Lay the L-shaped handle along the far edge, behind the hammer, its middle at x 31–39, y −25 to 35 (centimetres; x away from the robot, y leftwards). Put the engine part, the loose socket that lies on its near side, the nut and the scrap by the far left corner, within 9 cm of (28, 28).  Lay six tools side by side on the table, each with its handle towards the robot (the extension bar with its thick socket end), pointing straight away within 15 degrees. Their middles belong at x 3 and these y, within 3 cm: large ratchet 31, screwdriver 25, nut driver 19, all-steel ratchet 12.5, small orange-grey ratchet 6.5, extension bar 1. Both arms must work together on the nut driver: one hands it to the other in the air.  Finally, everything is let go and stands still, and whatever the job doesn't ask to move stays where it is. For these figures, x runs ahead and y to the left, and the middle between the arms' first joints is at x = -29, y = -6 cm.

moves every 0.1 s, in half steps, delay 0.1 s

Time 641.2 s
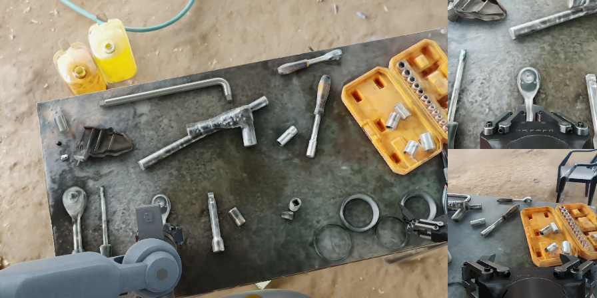C573 R602771310471563572593501537103e619722163 L473804297496593537599499514011e398693251

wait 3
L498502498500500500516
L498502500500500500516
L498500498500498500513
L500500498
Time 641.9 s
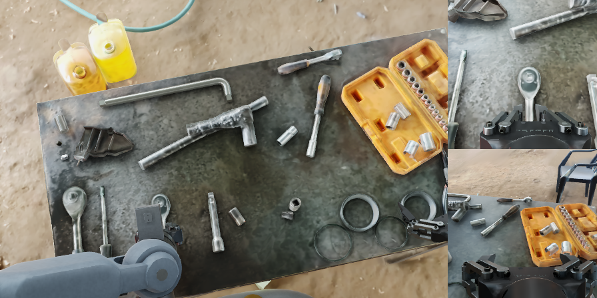C573 R602771310471563572593501537103e619722164 L473804297495593537599499514025e398693251

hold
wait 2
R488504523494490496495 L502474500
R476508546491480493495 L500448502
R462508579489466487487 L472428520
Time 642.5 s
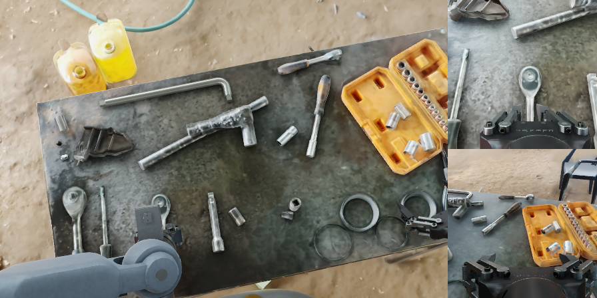C573 R600772315467566567590500543100e630721175 L472800297495593537599499515025e396691247

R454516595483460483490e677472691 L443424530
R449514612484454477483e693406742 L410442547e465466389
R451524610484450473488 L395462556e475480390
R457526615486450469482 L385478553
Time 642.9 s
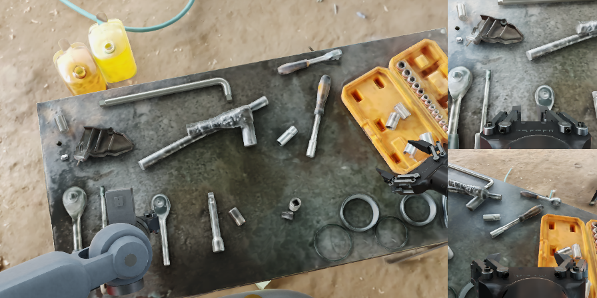C573 R587776334459578546571496571082e657715212 L457789303496593536599499513025e391685232

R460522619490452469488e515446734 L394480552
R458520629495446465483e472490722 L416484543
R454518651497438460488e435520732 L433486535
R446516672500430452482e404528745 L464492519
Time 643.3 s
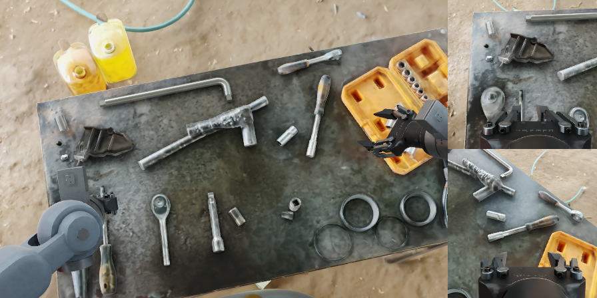C573 R578781349459586532549491587062e658709250 L441786311496593537599499514025e390682220

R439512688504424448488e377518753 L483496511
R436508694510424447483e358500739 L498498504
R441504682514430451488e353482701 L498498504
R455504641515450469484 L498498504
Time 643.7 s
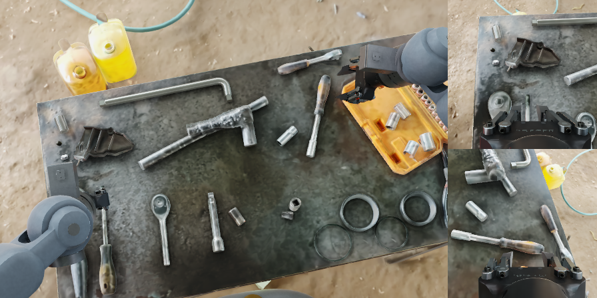C573 R564784380474594520495478597043e639713284 L440786312495593537599499515025e390682219

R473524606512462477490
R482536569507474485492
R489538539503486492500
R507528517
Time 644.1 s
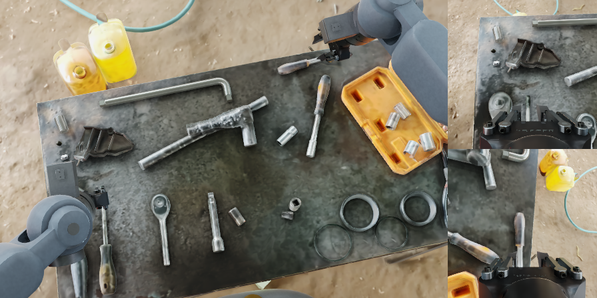C573 R559791394481596521472474592031e623711300 L439786312495593537599499515025e390682219

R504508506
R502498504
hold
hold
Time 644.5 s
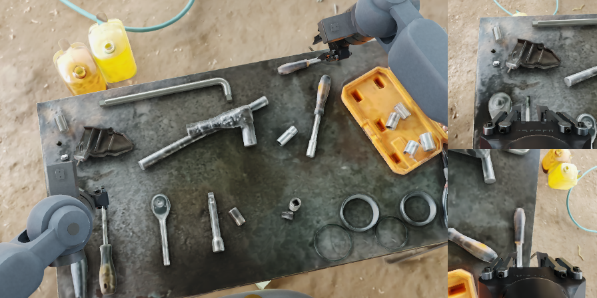C573 R560792395481596521472474592031e620712301 L439785312495593537599499515025e390682219

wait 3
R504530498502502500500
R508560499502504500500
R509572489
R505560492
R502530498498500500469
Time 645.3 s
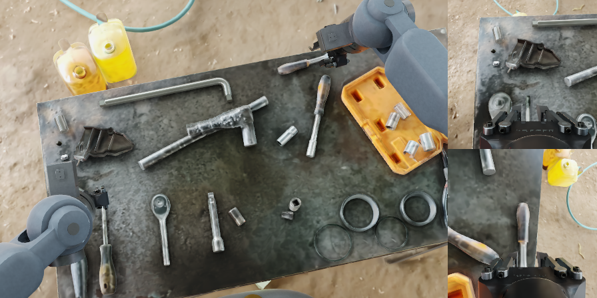C573 R560802396481595523473473592031e620715300 L439785312495593537599499515025e390682219

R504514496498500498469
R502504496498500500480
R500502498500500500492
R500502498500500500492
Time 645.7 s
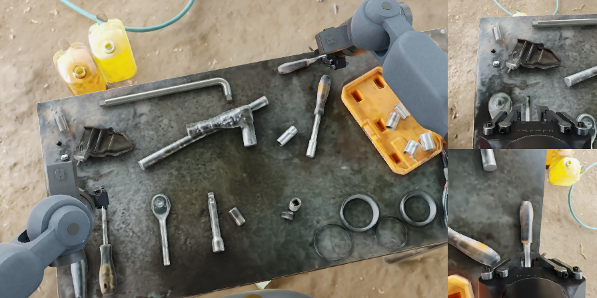C573 R560804395482596522473473593010e619715300 L439785312495593537599499515025e390682219

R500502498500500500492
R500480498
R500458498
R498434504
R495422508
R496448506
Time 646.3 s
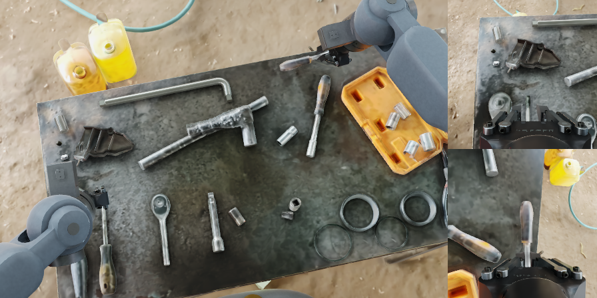C573 R561794394482596521473474593010e621713300 L439785312495593537599499515025e390682219

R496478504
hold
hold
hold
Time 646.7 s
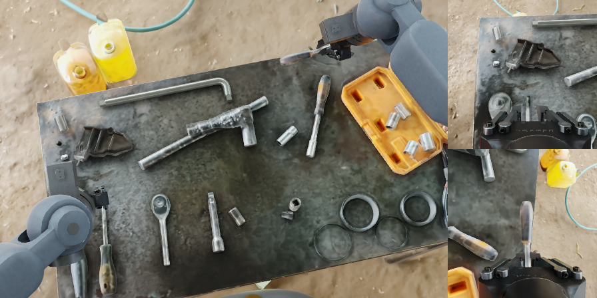C573 R561792395482596522473473593010e623711300 L439785312495593537599499515025e390682219

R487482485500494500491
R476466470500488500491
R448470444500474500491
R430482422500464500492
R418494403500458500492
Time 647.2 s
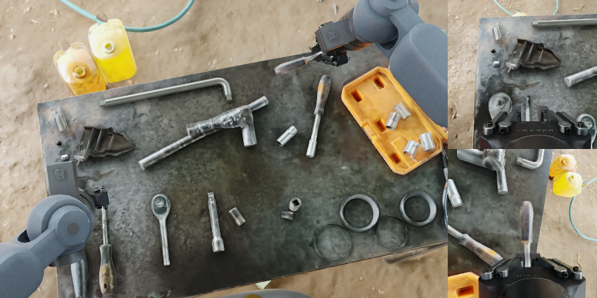C573 R552787384479596519459474587010e625710299 L439785312495593537599499515025e390682219

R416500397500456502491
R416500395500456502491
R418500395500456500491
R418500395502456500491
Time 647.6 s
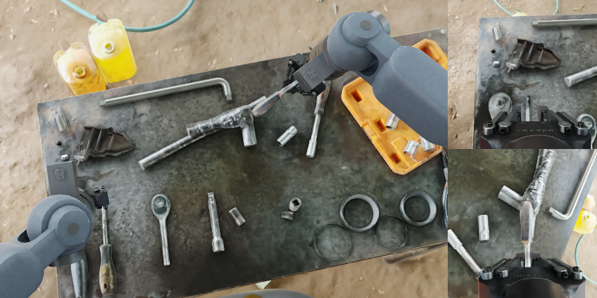C573 R537787364474596511435474571010e626711298 L439785312495593537599499515025e390682219

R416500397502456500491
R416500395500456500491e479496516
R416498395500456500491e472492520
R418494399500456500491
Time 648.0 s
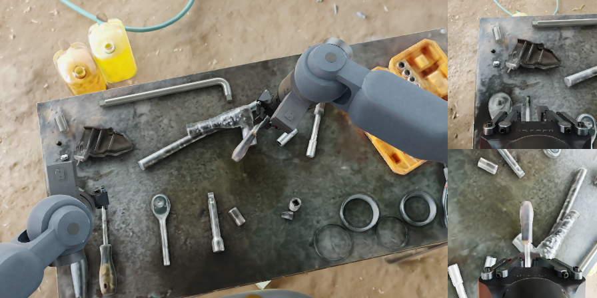C573 R521788342472596503416474548010e622712300 L439785312495593537599499515025e390682219

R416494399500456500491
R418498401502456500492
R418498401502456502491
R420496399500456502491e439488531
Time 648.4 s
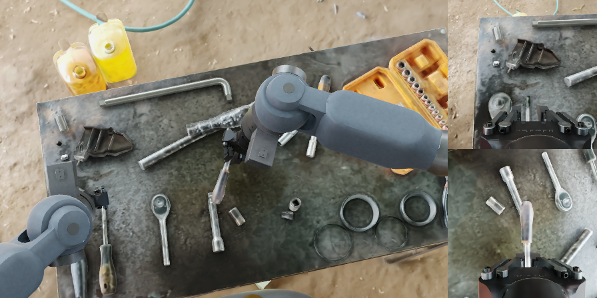C573 R505788322472596494406474520010e612712304 L439785312495593537599499515025e390682219

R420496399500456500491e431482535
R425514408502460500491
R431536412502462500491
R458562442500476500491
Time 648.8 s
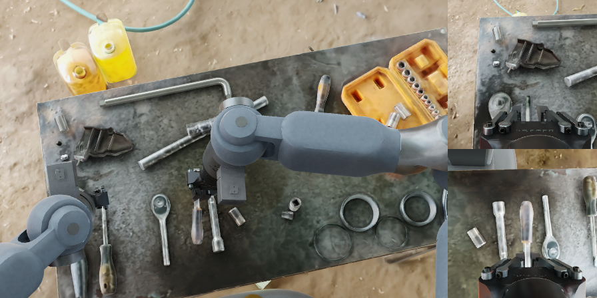C573 R490790303475596487404474492010e600713308 L439785312495593537599499515025e390682219

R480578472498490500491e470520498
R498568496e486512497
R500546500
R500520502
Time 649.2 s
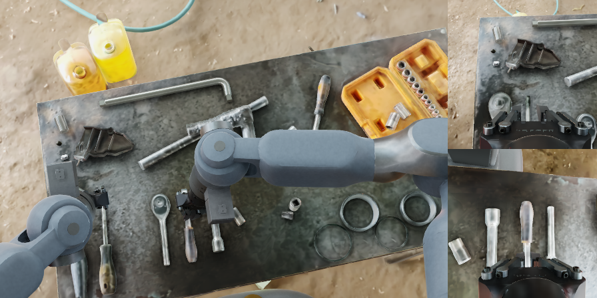C573 R487803299475596485404473488010e595716308 L439785312495593537599499515025e390682219

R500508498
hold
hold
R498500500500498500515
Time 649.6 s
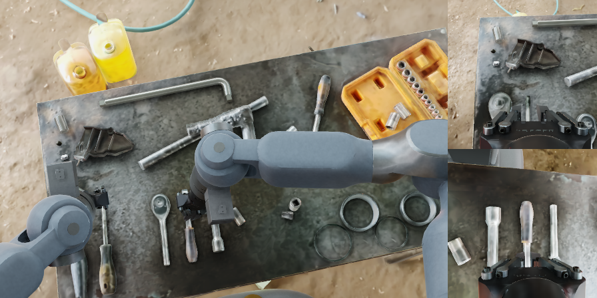C573 R487804299475596485404474488010e594717308 L439785312495593537599499515025e390682219

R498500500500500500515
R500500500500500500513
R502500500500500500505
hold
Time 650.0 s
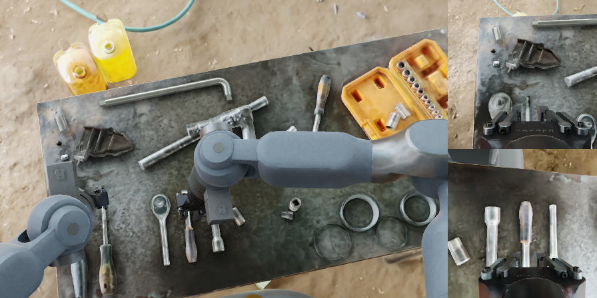C573 R487804299475596485404474488024e594717308 L439785312495593537599499515025e390682219

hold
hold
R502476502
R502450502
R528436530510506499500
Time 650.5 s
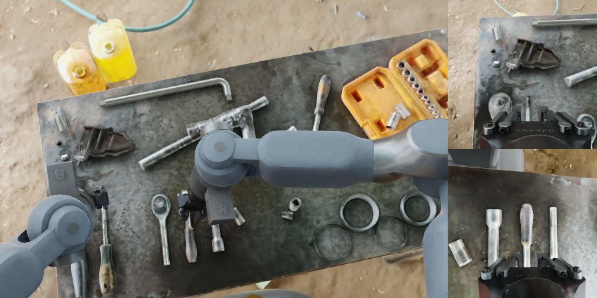C573 R488799299476596484404474488024e597715308 L439785312495593537599499515025e390682219

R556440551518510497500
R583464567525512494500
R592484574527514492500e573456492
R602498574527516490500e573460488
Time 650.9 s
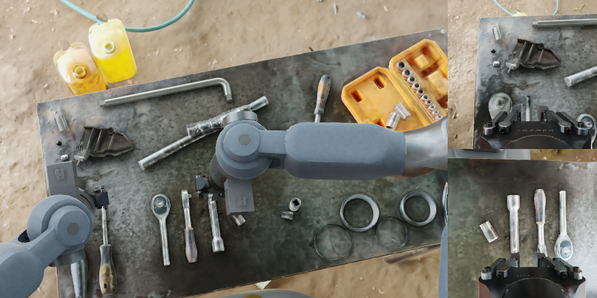C573 R503792312479598502402479493024e608708308 L439785312495593537599499515025e390682219

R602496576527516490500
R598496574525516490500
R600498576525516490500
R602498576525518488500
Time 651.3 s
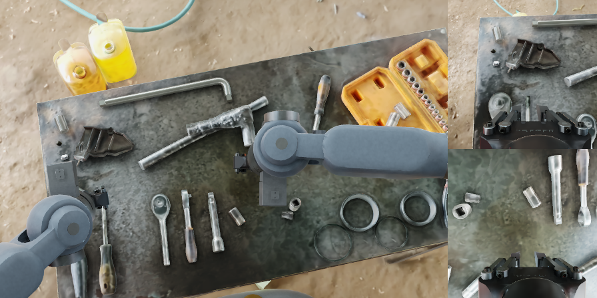C573 R524792329488597523401487502024e621702304 L439785312495593537599499515025e390682219

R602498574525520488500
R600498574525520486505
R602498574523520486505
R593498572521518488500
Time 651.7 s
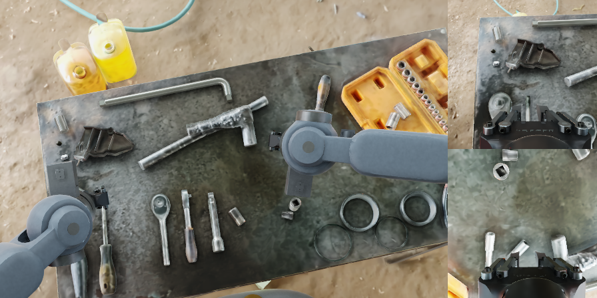C573 R544792345501591541401495514028e630699300 L439785312495593537599499515025e390682219

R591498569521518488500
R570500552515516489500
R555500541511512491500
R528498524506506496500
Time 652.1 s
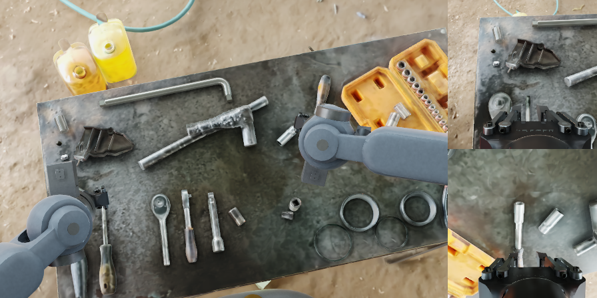C573 R559792356512586550403500523028e633698297 L439785312495593537599499515025e390682219

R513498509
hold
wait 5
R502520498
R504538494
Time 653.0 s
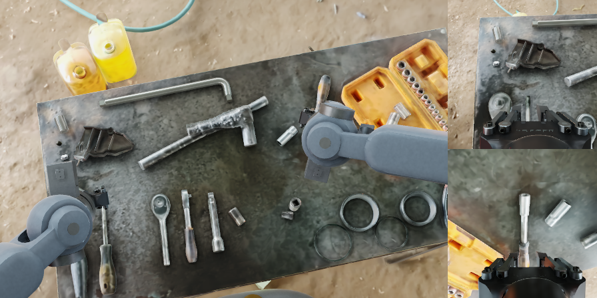C573 R560792357513585551403499525028e634698297 L439785312495593537599499515025e390682219

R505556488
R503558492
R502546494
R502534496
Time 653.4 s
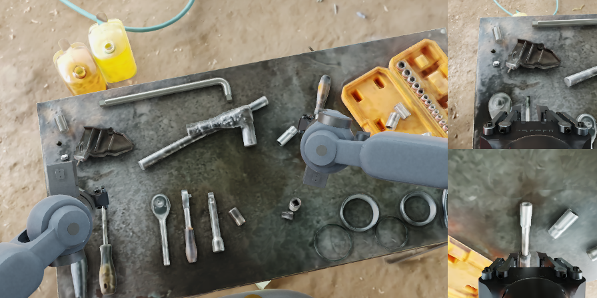C573 R561802356513585551403500525029e632701297 L439785312495593537599499515025e390682219

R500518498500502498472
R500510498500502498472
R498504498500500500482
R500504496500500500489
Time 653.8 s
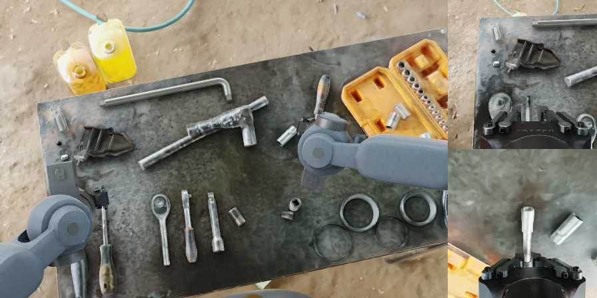C573 R561804356514585551403500526012e631703297 L439785312495593537599499515025e390682219

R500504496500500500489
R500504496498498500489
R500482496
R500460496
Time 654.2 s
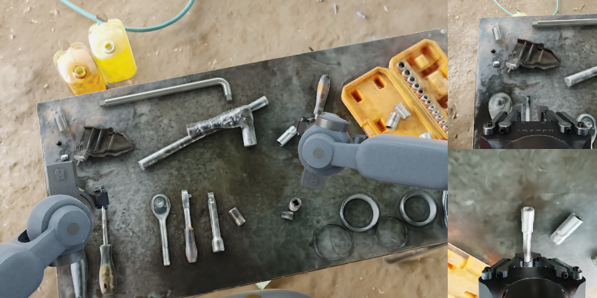C573 R561804355514585550403501525012e632702297 L439785312495593537599499515025e390682219

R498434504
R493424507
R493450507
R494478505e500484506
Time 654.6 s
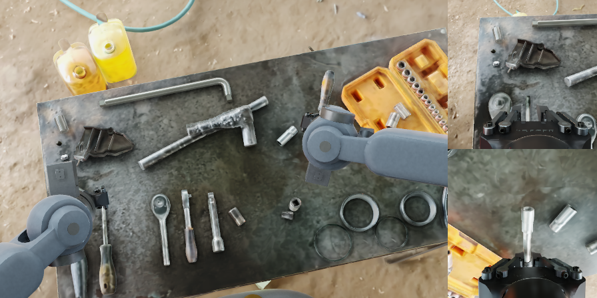C573 R561793356514585550403500525012e634698297 L439785312495593537599499515025e390682219

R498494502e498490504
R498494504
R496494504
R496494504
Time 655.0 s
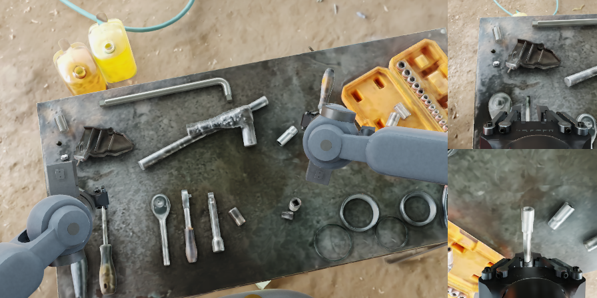C573 R561793355514585550403501525012e634696297 L439785312495593537599499515025e390682219

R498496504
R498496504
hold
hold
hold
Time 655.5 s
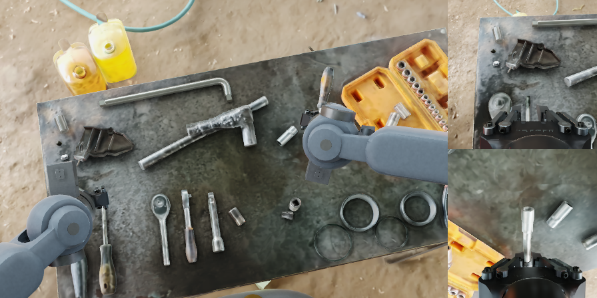C573 R561792356513585551403500525012e635696297 L439785312495593537599499515025e390682220

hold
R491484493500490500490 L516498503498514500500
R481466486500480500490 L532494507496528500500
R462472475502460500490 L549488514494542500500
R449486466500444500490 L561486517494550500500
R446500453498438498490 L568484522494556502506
